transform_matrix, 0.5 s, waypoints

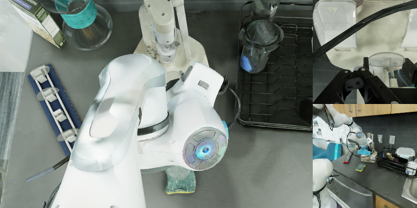R 635 48 113, 62 21 -76, -27 96 5, 58. Camera 323 -10 888, 31 11 -95, 3 -99 -10
matrix: -0.739 -0.273 0.616 0.635 -0.177 0.961 0.213 0.048 -0.650 0.048 -0.758 0.113; gripper: 0.058

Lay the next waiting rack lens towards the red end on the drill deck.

matrix: -0.714 -0.280 0.641 0.661 -0.207 0.960 0.188 0.048 -0.668 0.002 -0.744 0.098; gripper: 0.018
